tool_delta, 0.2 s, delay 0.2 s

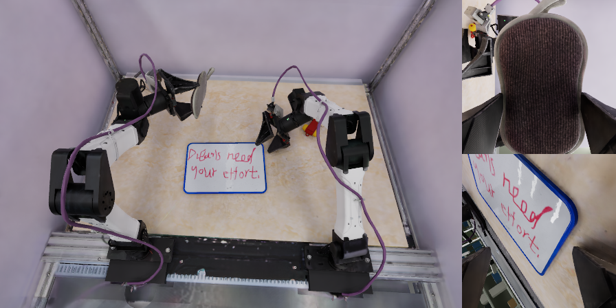R 124 811 490, -78 61 -14, 59 79 15, 87. L -109 583 528, 84 6 54, 1 -100 10, 81. Camera 861, 0 87 49, 100 0 0

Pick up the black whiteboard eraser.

R481515481501491506501 L499501500500500500489
